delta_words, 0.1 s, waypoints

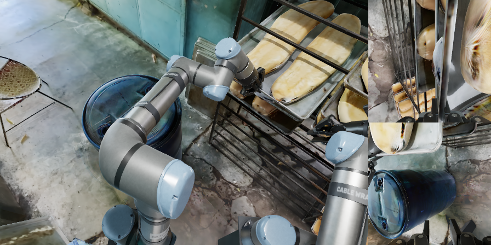R 429 641 342, -41 82 40, 60 57 -56, 30. L 321 728 608, 59 80 12, 59 -53 61, 9. Camera 1063, 1 85 52, 100 -1 0

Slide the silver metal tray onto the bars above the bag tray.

R up 1 tipaway 0 open 1 L left 3 down 4 tipaway 3 tipright 3 close 9
